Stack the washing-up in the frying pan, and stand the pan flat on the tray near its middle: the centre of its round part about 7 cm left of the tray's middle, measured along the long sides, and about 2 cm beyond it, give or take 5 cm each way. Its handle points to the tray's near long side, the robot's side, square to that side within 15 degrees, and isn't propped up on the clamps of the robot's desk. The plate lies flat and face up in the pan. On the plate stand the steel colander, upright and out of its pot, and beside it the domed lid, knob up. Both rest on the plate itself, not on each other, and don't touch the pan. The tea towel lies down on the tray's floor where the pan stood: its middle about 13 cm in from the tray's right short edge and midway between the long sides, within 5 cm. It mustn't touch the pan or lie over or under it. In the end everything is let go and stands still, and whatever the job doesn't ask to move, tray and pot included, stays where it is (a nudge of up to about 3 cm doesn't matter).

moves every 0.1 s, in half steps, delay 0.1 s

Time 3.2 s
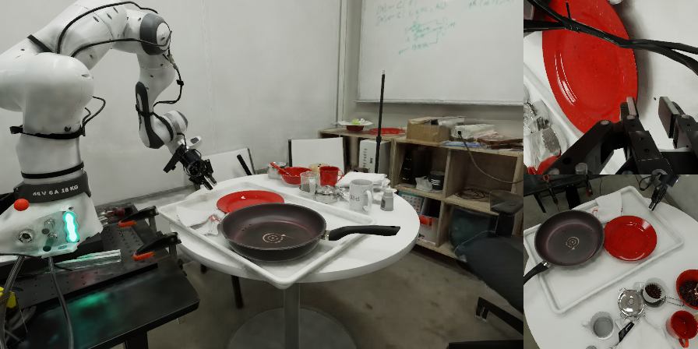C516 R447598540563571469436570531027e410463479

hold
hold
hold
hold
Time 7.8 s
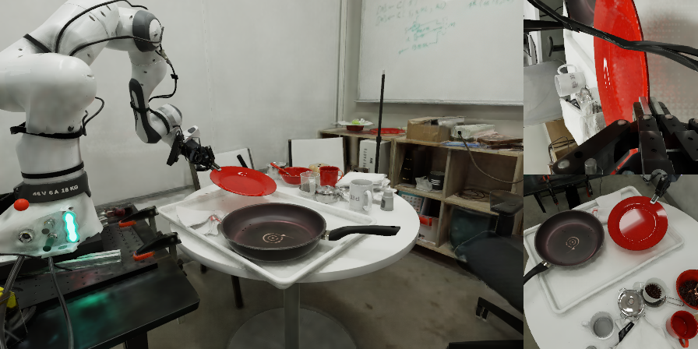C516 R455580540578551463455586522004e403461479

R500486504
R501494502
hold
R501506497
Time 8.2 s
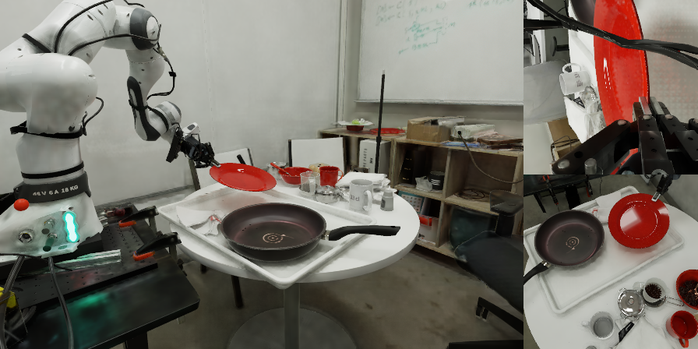C516 R454578541578550463455587522004e402461479

R501506497
R499506498
R499506498
R499506498
R499506498
R499506498
R499506498
R500506500
hold
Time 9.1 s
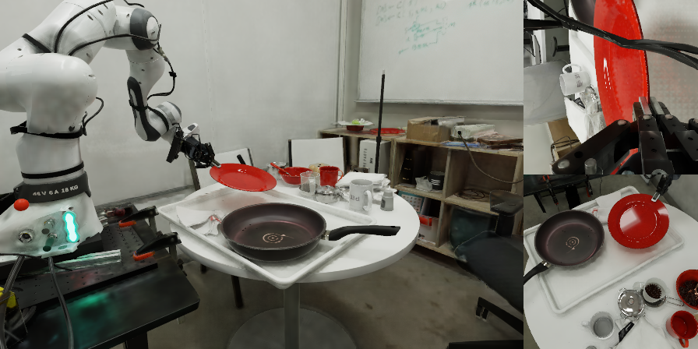C516 R454578540578550462455587521004e402461479

hold
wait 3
R507500486502504499497
R516500470502506499497
R538498427502514499497
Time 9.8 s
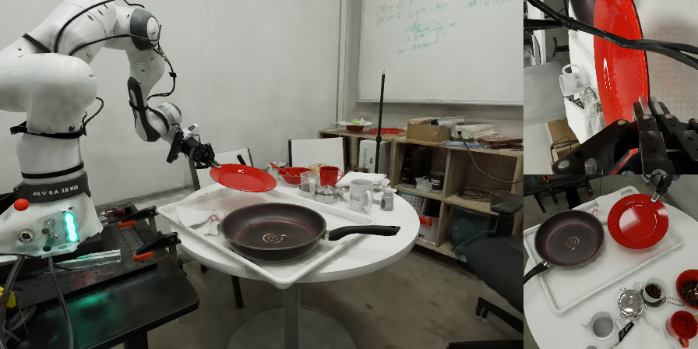C516 R455578540578550462455587521004e403461479

R554496388502520499497
R569490354502526499497
R577484336504528500497
R577480330507530502497
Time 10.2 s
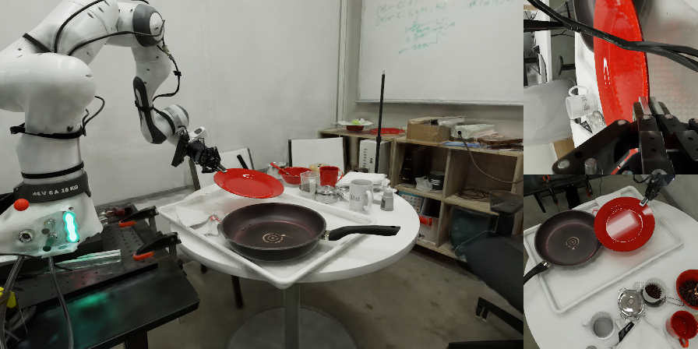C516 R465580523573548452459588524004e408457476

R572478325507530502497
R569478326507530502497
R567480327507530502497
R558502343510526503497
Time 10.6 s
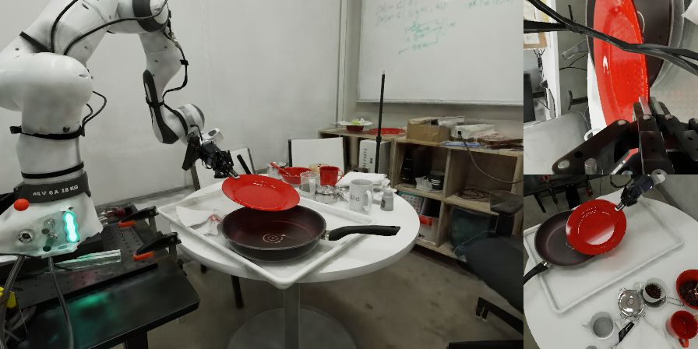C516 R478579498565548441463588530004e415451469

R551524357512524504497
R532558401516516507497
R517584440519508510497
R507586474526502518497
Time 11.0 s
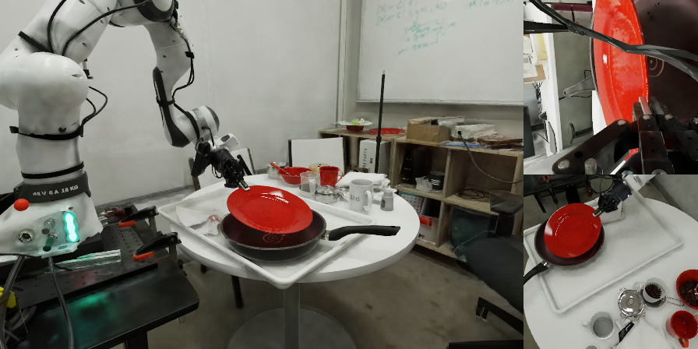C516 R485585480555553436463584539004e421449464

R503582492536498525497
R506564498542498531497
R507546497546498534497
R501540497548498539500
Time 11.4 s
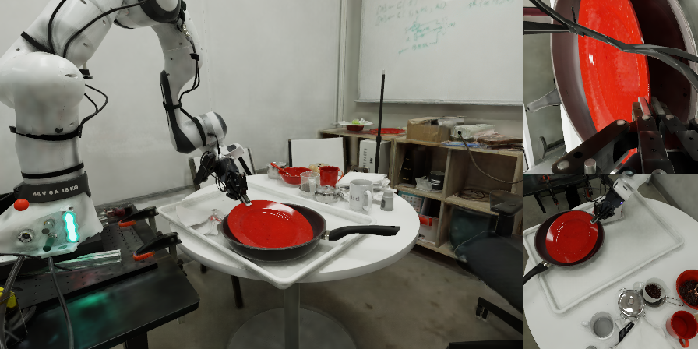C516 R486595479549567444455574550006e426449461

R494536496549496543494
R490532496546496540493
R483528496543496537491
R479520495528496528490
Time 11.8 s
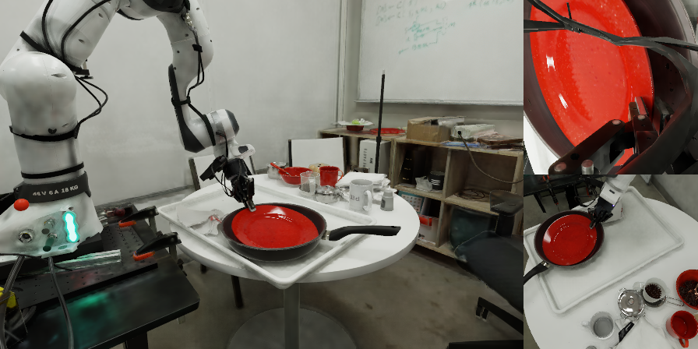C516 R489600479534586462443551565012e433446452

R479514495518498519488
R480510497510498513512
R478510500508500510512
R478510500506500510512
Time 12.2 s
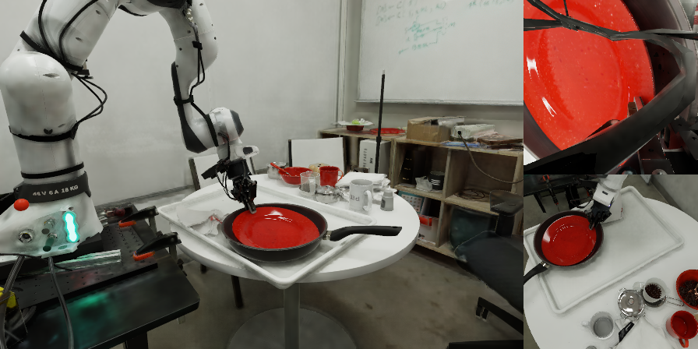C516 R489600479531589467440545566014e435445448

R480510499506500509509
R488504498504500505500
R494500500
R497498503
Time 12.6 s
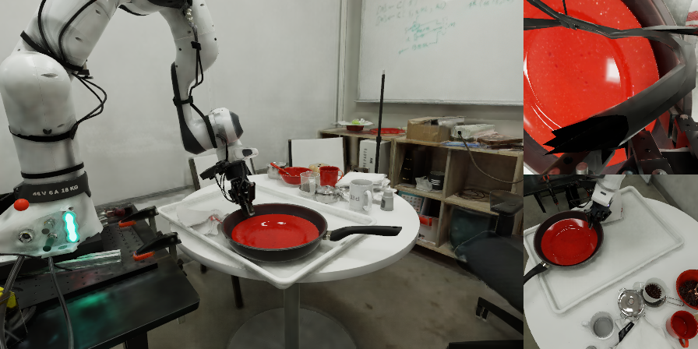C516 R486602478527591469439541568025e436445447

R499496503
R501496502
R501496502
R501496502
R501496502
R501496502
R501496502
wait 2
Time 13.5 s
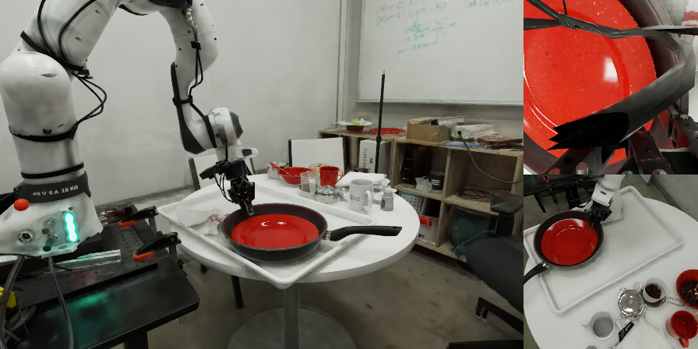C516 R486602479527592470439540568025e435444447

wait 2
R499480498
R498462501
R475426514497508499500
R452394526496516500500
R409398547493536498511
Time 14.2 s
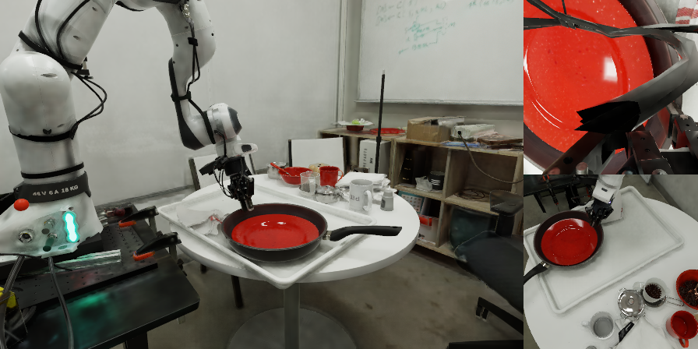C516 R484595482526592470441540571025e432441446

R375412565490550497511
R352454576490560496516
R341490582489568494508
R354528582489568494513
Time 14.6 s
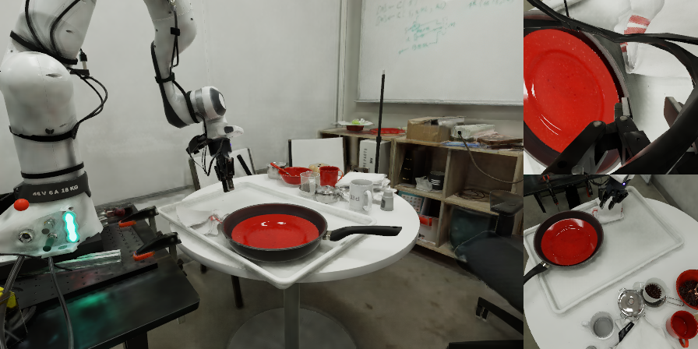C516 R463584493517591461461542582044e423436447

R372556583489568494506
R409564569491554495507
R440564554492544497500
R475548534493528498500
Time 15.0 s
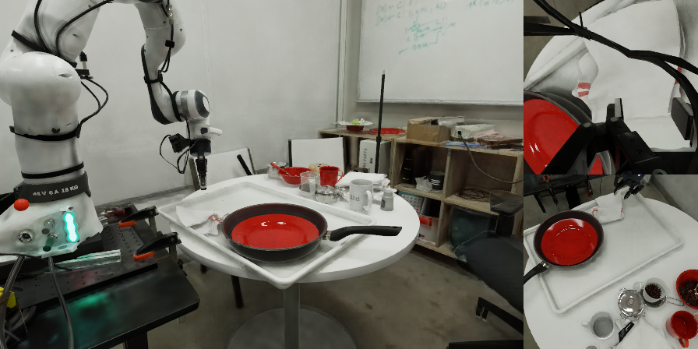C516 R443589503507589456484545588053e420439455

R497532520495518498500
R510518513495512498500
R510512509497510497500
R509510507497508497500
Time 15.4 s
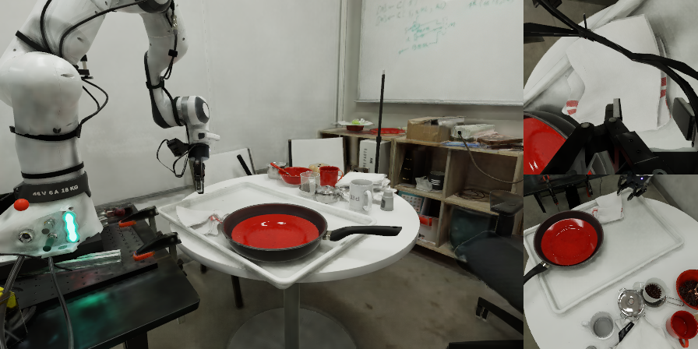C516 R442591505505589455489545588053e421443458

R509510507497508497500
R509512505497506497500
R506510504
R503508503
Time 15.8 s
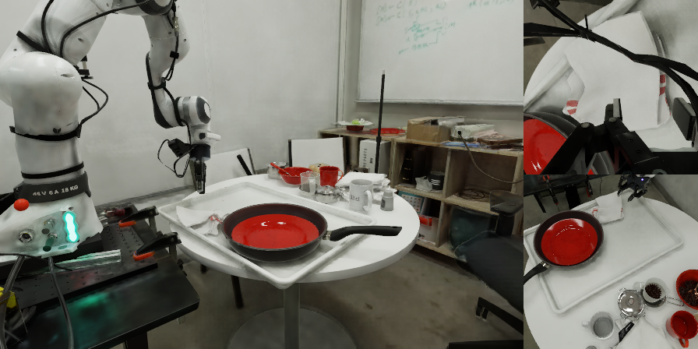C516 R442592505504588453492547588053e422444459

R503504501
hold
R504496499
R503496497
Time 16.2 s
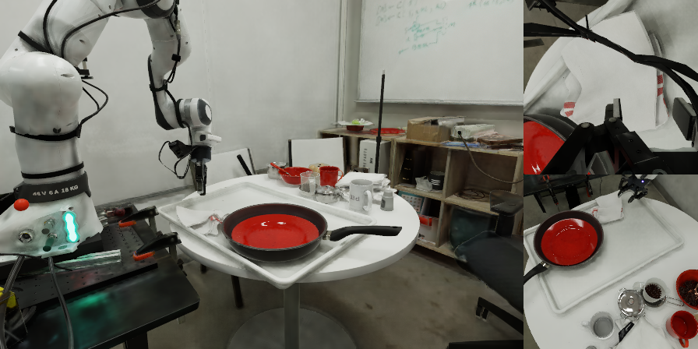C516 R443593506504588453493547588053e422445460

R501496497
R501496497
R501496497
R501496497
R501496497
R501496497
R502510493500496500500
R504524488500494500500
R505554479500490500500
R506584472501486502500
R503592475503486501500
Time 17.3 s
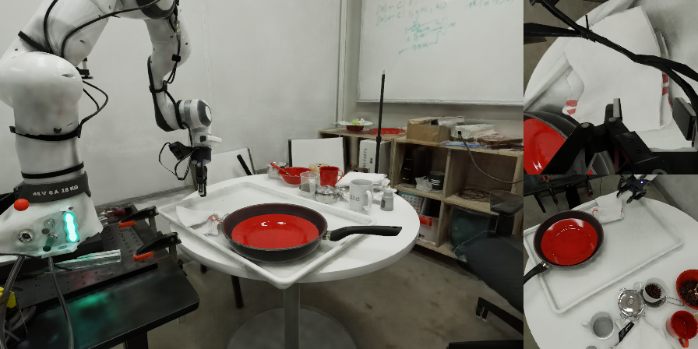C516 R444595504506587452491548587053e422446461

R500590478503490503500
R497570488505494502500
R498554494505496502500
R499536503506498500500
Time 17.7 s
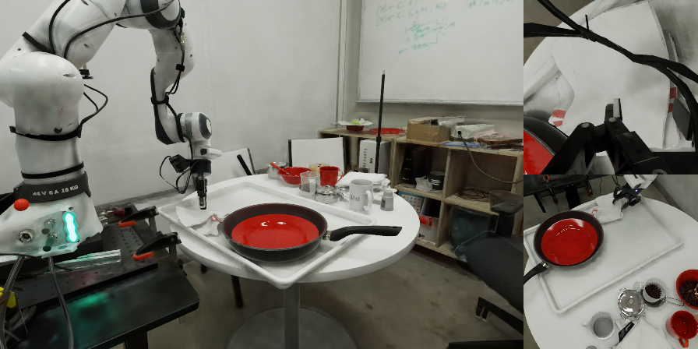C516 R444605499507587451487549586053e424451464

R500524504
R498522505
R498522505
R498522505
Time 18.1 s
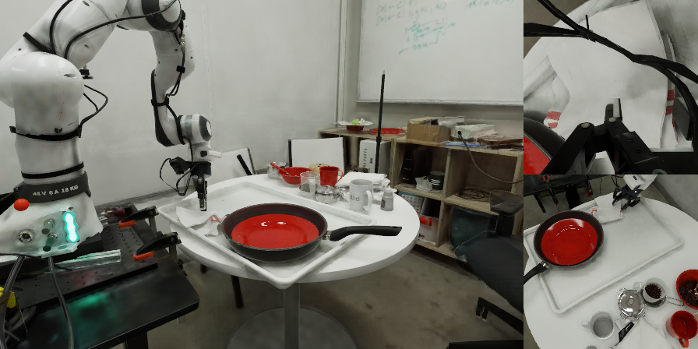C516 R444606499508587452486549586053e424452464

R498520505
R496518501503500501460
R496512501503500501460
R498506501501500502460
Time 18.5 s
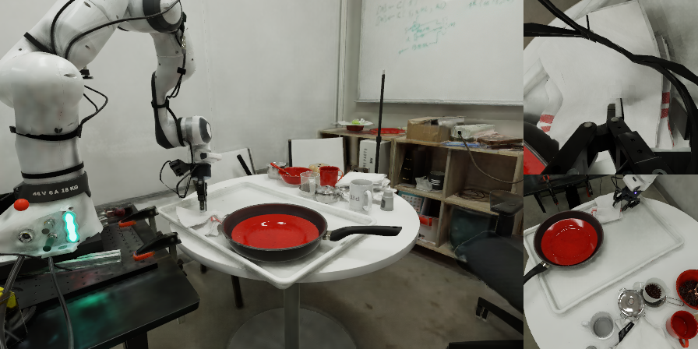C516 R444609500508588453486547587040e425453465

R499504498501500502461
R498504494501500502470
R495506493499500503480
R496506491499500503483
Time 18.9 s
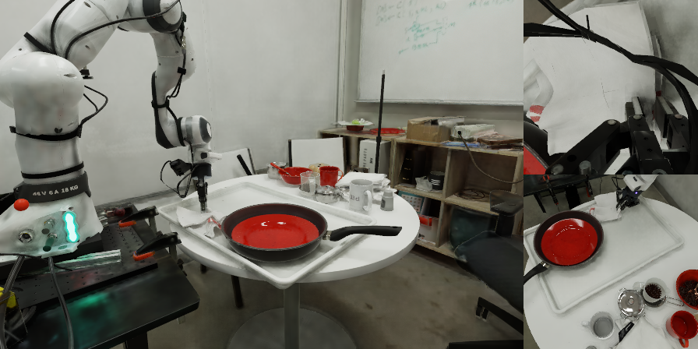C516 R444608501508588454486547587017e425453465

R496506491498500501483
R498490490498500501485
R502472493500500500487
R504444490501500502488
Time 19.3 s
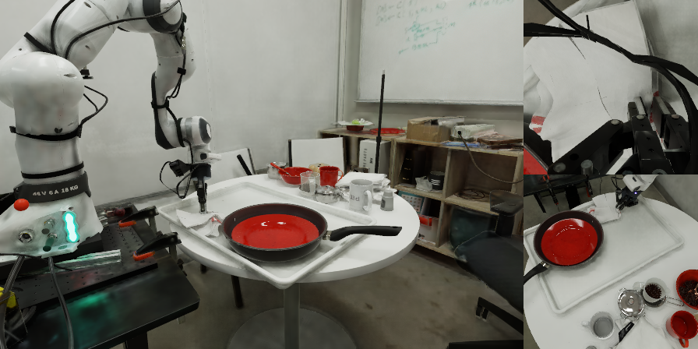C516 R444609500508588453486547587013e425452465

R507416486501500502488
R516386481
R524362473
R538340459
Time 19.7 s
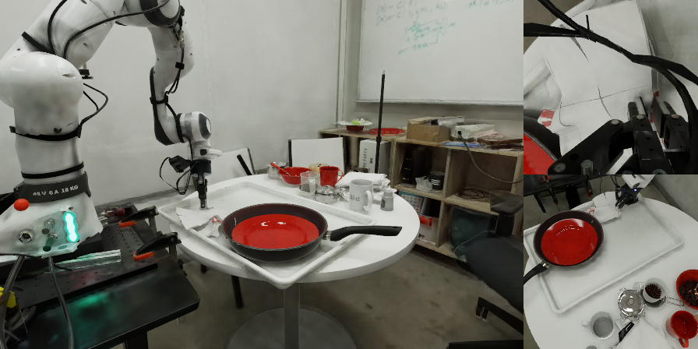C516 R446601499509589455486546588013e423447460

R548330448
R552324443
R550324441
R544328442
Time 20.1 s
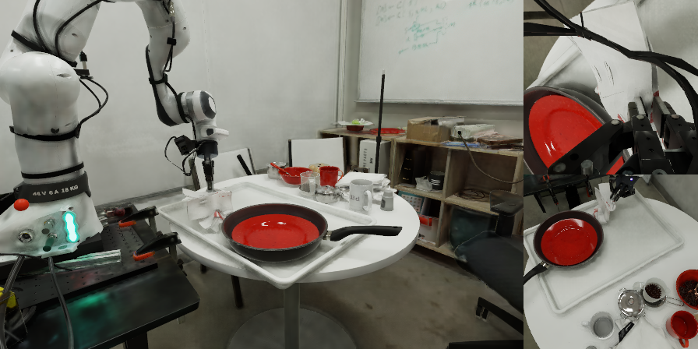C516 R455584494509588454487547587013e420436451

R538334444
R525362454
R513388463
R499424475
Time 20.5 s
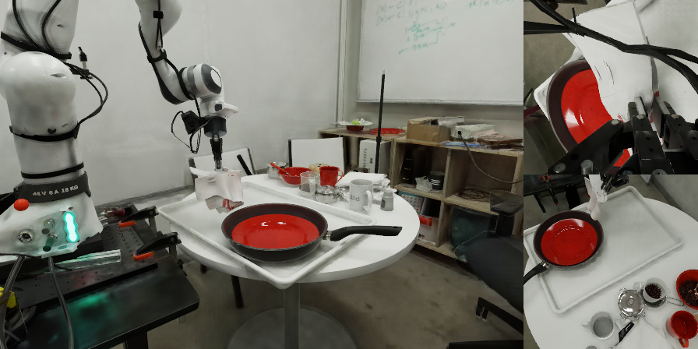C516 R464564487510588454487547587013e414427439

R487450484498500507490
R483466490498500507490
R482472492498500507490
R483472496498500507490
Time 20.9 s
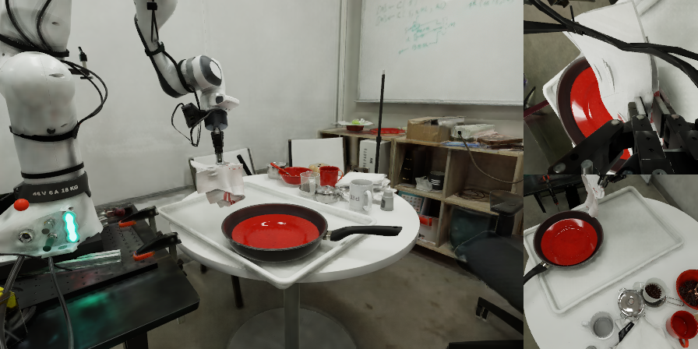C516 R464561485510588454487547587013e412425436

R484472498498500507490
R488472498
R492478501
R496486501
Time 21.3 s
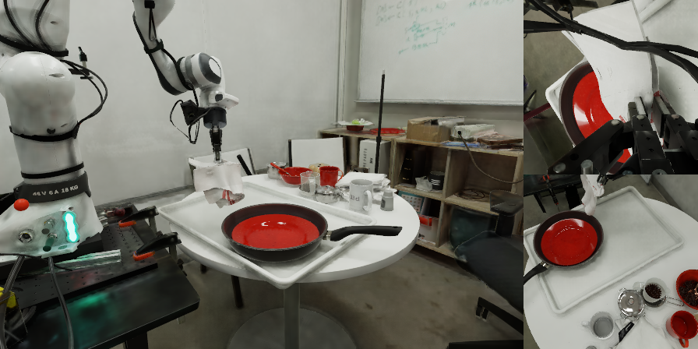C516 R463558484507588453486547587013e410424435

R498496501
hold
R500506500
R502506499
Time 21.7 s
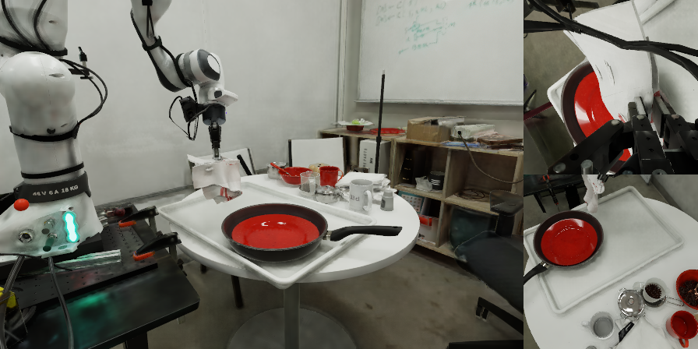C516 R462557485508588453485547587013e409423434

R502506499
R500506500
R501506502
R501506502
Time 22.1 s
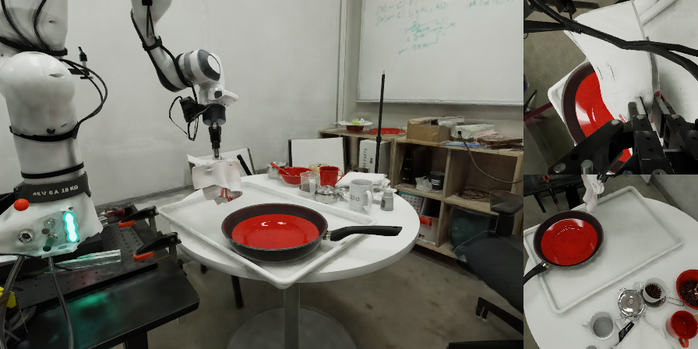C516 R462557484507588453486547587013e410423434

R501504504
R501504504
R501502504
R503502503
R504502505
R504500505
R504500505
R504500505
R504500505
R503500503
hold
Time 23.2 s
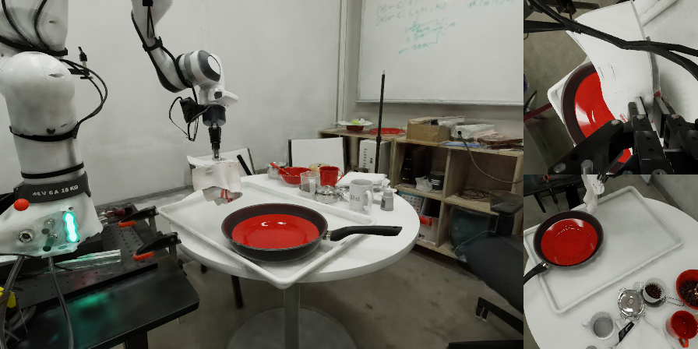C516 R462557484507588453485547587013e410423435

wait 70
R513500489504506499490
R528500478506510498490
R567500446512524497490
R598498416516534498490
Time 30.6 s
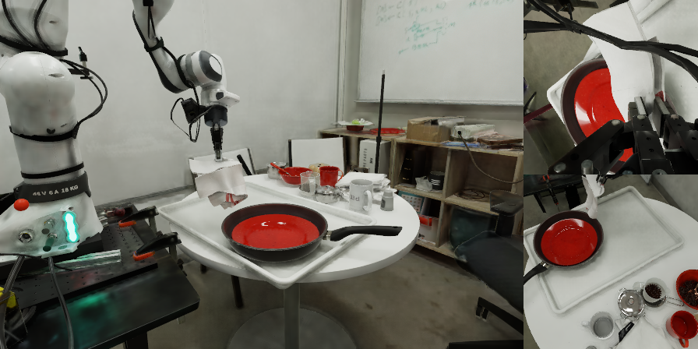C516 R466558482506589455490546588012e411424433

R625496392521544498490
R633496380525550499490
R633504380529550502490
R629512386531550503490
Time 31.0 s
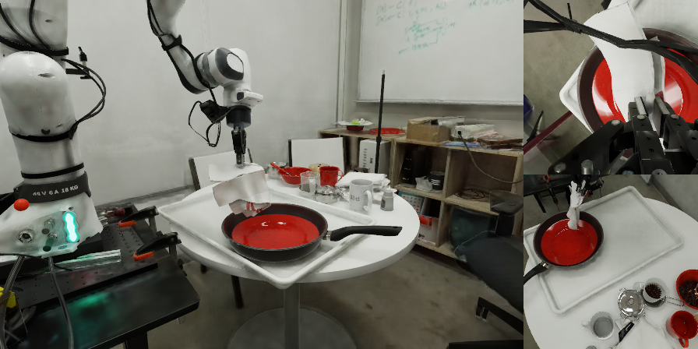C516 R487559464500593463514537592012e416424428

R624538399529548502490
R624562412527546502490
R601598468520534503490
R580626518517524504490
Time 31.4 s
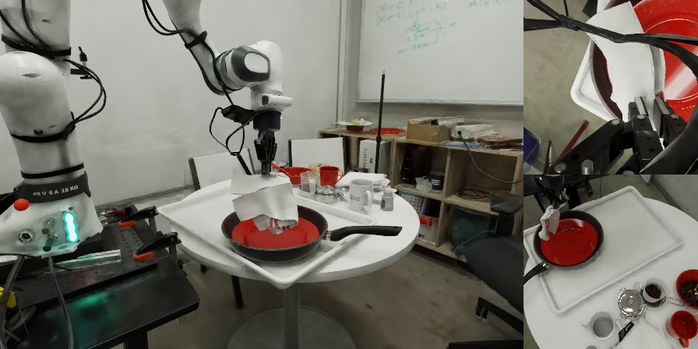C516 R505564447495597476537524590012e424427425

R551632581511512506490
R535628620507506506490
R525608643502504506490
R523590656502504506490
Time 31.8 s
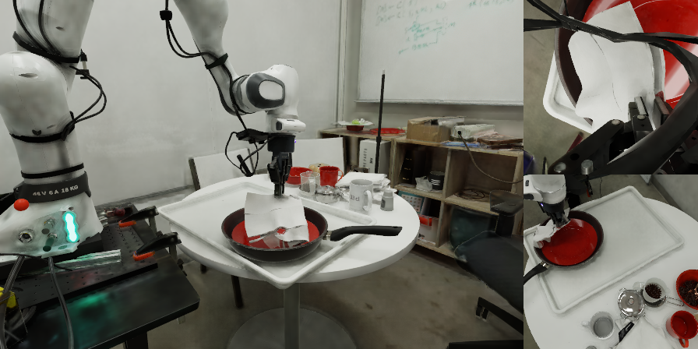C516 R510581457493598479540522589012e436436431

R523566661500504506490
R523550656497504508490
R520534647491506510490
R518524642488506513490
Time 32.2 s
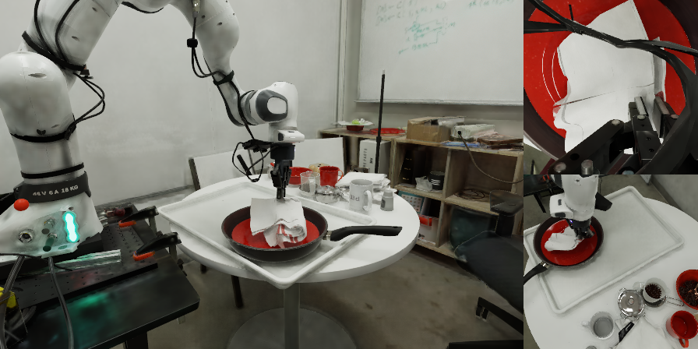C516 R512588476494597479539522589012e441446441

R516524632488506513490
R515528623488506513490
R511536603492506512490
R506540592497506510490
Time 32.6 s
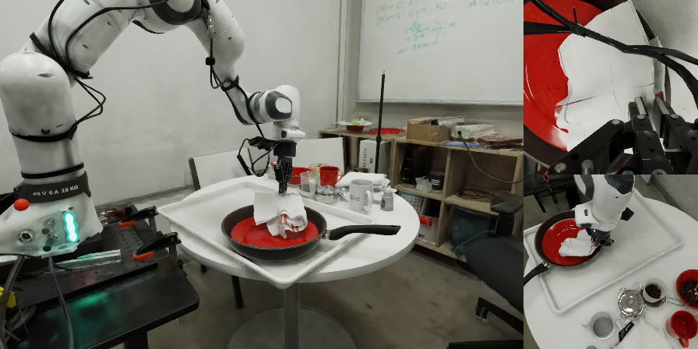C516 R514589492492596472539529588012e444456450

R500534565499506509490
R497524540501506508490
R497518531503506507490
R495518530503504507490
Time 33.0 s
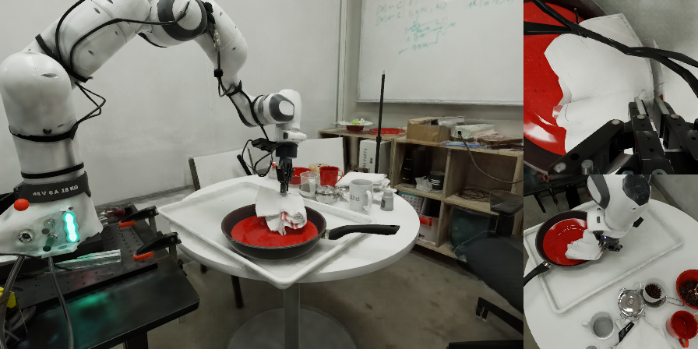C516 R516592498491595470539531587012e445462454

R492518529504504509534
R492518529506504509534
R491516527505504507532
R496508512502500506523
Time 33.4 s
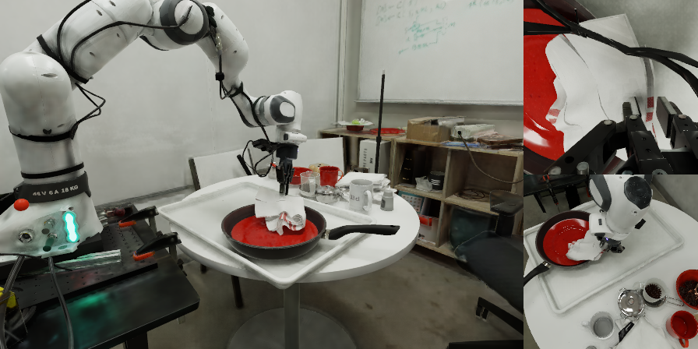C516 R515595502488595472540531586032e446465455

R500496500499500503514
R500488496499500503505
R500488494
R500490494
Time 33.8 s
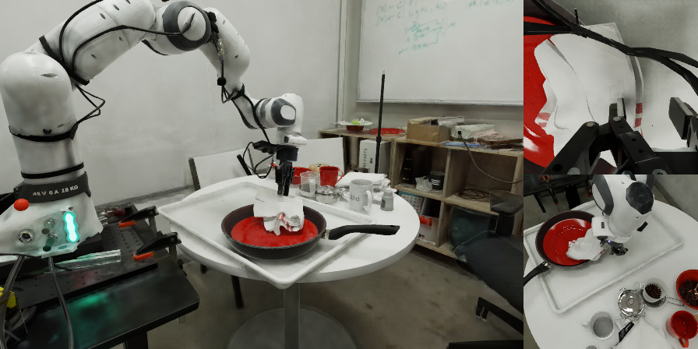C516 R515595503487595472541531586046e446467456

R500492494
R499494492
R499494492
R500494494
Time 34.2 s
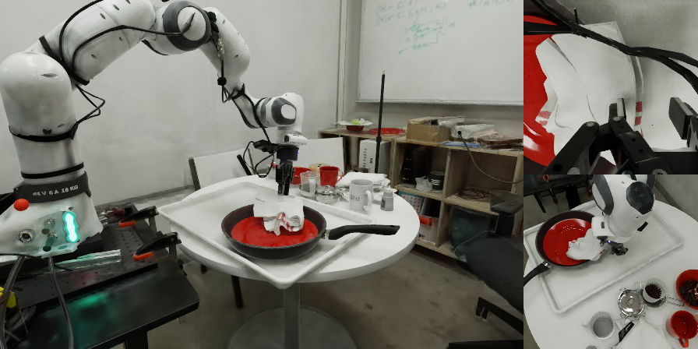C516 R515595503487595472540531586046e446467455

R498494494
R496494495
R496496495
R494498496
